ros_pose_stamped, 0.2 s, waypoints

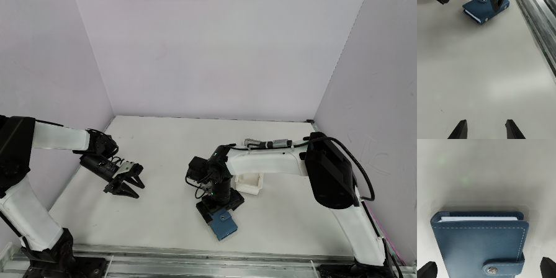R 174 -23 34, -7 -4 -100, 54 -84 0, 94. L 225 253 85, -16 -75 -64, -98 21 0, 36. Camera -183 19 664, 76 0 -65, 2 -100 2
right_pose: {position: {x: 0.1736, y: -0.0234, z: 0.0337}, orientation: {x: 0.960, y: 0.279, z: -0.038, w: 0.011}}
right_gripper: {position: 0.0940}
left_pose: {position: {x: 0.2247, y: 0.2535, z: 0.0855}, orientation: {x: 0.572, y: -0.703, z: 0.265, w: 0.330}}
left_gripper: {position: 0.0364}

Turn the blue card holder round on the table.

right_pose: {position: {x: 0.1708, y: -0.0221, z: 0.0214}, orientation: {x: 0.961, y: 0.272, z: -0.041, w: 0.015}}
left_pose: {position: {x: 0.2246, y: 0.2535, z: 0.0853}, orientation: {x: 0.571, y: -0.703, z: 0.266, w: 0.329}}
left_gripper: {position: 0.0361}
